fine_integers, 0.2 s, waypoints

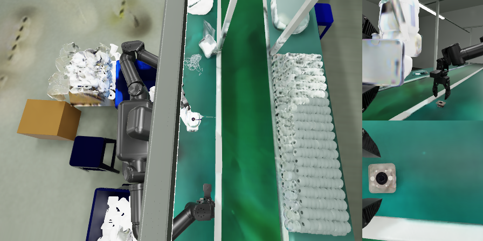R 365 -432 455, 0 -1 -100, 100 -8 0, 61. L 283 119 727, 39 -92 -8, -5 7 -100, 64. Camera 221 -245 1792, 2 28 -96, 100 -6 0
36493,-43172,45510,23124,21236,-94,6129,28316,11919,72654,-4508,20900,-19354,6380

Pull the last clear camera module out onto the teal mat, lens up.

36525,-43179,45513,23134,21228,-79,6240,28167,11774,72728,-4513,20892,-19435,2277
